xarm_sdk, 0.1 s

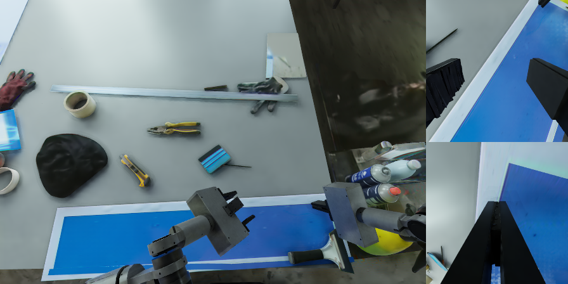R 435 -207 31, 27 18 -95, -91 -26 -31, 0. L 422 43 88, 30 -55 -78, -82 -56 8, 72. Camera 346 119 727, 40 0 -92, 0 -100 0
right.set_servo_cartesian([435.2, -207.0, 31.2, -161.9, 5.1, -72.2])
right.set_gripper_position(0)
left.set_servo_cartesian([422.3, 42.8, 88.2, 173.9, -38.1, -51.8])
left.set_gripper_position(848)

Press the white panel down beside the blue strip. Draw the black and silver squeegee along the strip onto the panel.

right.set_servo_cartesian([435.3, -206.9, 31.3, -162.0, 5.1, -72.2])
left.set_servo_cartesian([391.0, -24.0, 83.5, 175.1, -44.0, -61.6])
